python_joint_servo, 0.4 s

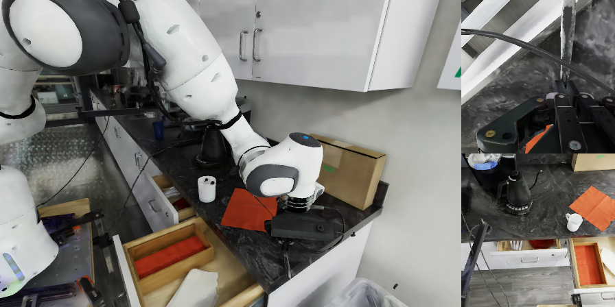R joints -46 46 22 -103 -12 148 -72, 603 -253 30, 9 12 -99, -79 62 0, 7. Camera 194 -592 511, 50 78 -37, 85 -53 2
arm.servo_j([-0.799, 0.809, 0.384, -1.794, -0.210, 2.587, -1.260])
arm.gripper.move(0.007)

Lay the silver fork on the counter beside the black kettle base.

arm.servo_j([-0.753, 0.678, 0.405, -1.935, -0.197, 2.608, -1.165])
arm.gripper.move(0.000)
